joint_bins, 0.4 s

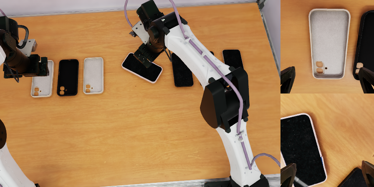R joints 26 140 129 -62 2 -19, 492 -73 78, 27 10 -96, 68 -72 12, 91. L joints 6 123 100 -60 1 7, 437 350 79, 12 1 -99, -1 -100 -2, 90. Camera 58 -6 816, 35 -2 -94, -7 -100 -1

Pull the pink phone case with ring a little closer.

132 139 147 109 127 124 255 128 128 128 128 128 128 249
